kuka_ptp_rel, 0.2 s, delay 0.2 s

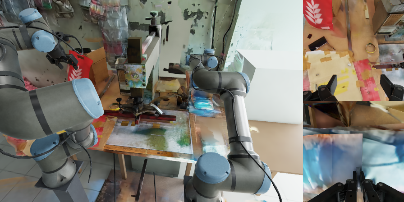R joints -86 -149 -34 -88 89 -84, 861 -431 81, 0 0 -100, 100 -4 0, 9. L joints -47 -55 -110 -86 72 41, 374 406 397, 45 -2 -89, -2 -100 1, 88. Camera -392 -178 740, 82 13 -55, 15 -99 0

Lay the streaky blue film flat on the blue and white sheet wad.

R: PTP_REL {A1 -0.01, A2 -0.65, A3 0.75, A4 -0.11, A5 0.00, A6 -0.02}
R: GRIP(0.3)
